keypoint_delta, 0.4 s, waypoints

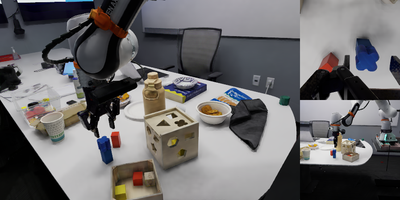R -176 342 526, -1 100 1, -68 0 -74, 58. Camera 481, -3 42 91, 100 8 0

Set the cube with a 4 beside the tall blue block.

R587517434467499511539499483
